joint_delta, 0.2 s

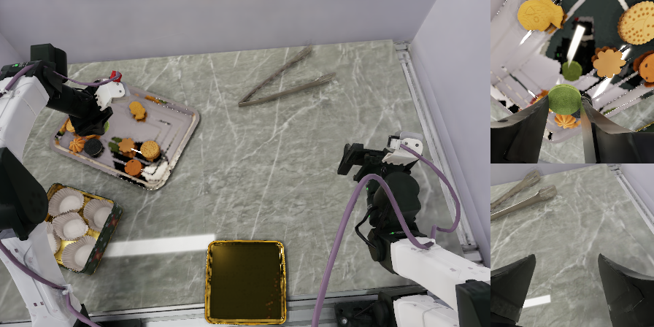R joints 3 77 12 54 13 7, 344 -317 118, 97 -16 -18, -18 -98 -8, 83. L joints 5 134 117 -62 21 73, 497 321 68, 21 -34 -92, -93 -35 -9, 42. Camera 47 -30 790, 39 -1 -92, -7 -100 -2

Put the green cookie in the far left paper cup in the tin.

L512337364582492441458
